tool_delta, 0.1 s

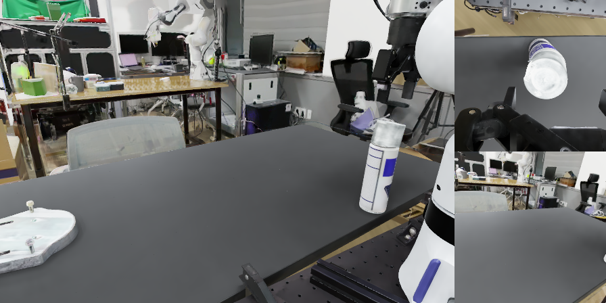R 361 120 631, -1 100 0, -86 -1 -52, 88. Camera 383, 0 35 94, 100 0 0

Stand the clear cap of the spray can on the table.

R497492520486498463500
